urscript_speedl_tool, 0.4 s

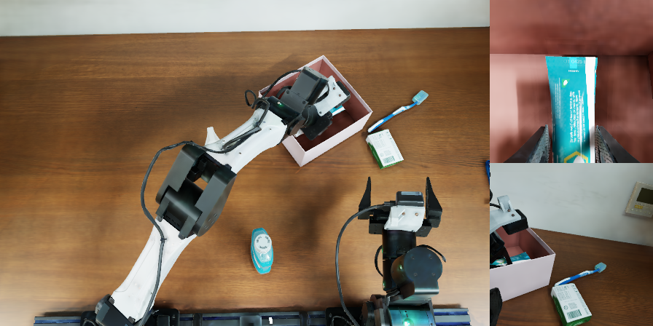R 280 727 249, 13 5 99, 96 -24 -11, 98. L 179 873 478, 52 75 40, 58 3 -81, 30. Camera 920, -1 93 37, 100 1 0

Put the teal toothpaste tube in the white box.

speedl(in_tool([-0.001, 0.000, 0.000, 0.00, 0.00, 0.00]), a=5) # right
rq_move(0) # right
speedl(in_tool([-0.003, -0.001, 0.002, 0.00, 0.00, 0.00]), a=5) # left
rq_move(221) # left
